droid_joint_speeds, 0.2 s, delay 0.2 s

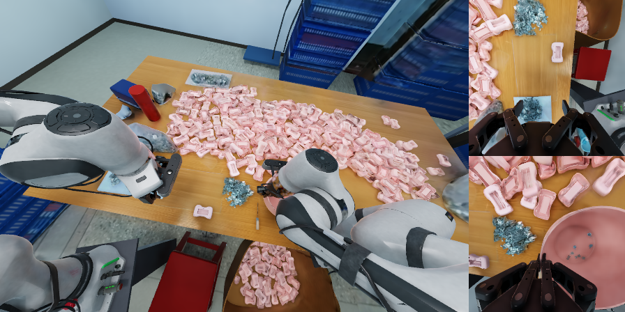R joints 11 -40 57 -171 55 135 28, 167 -219 100, -2 7 -100, -19 -98 -6, 7. L joints 74 40 -123 -153 38 120 28, 242 193 180, -3 2 -100, -96 28 4, 90. Camera 81 -13 699, 44 -14 -89, -14 -99 8

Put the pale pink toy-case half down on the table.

[0.01, 0.01, -0.02, -0.02, 0.04, 0.03, -0.04, 1.00, 0.01, -0.01, 0.00, 0.01, 0.00, 0.00, 0.01, 0.00]
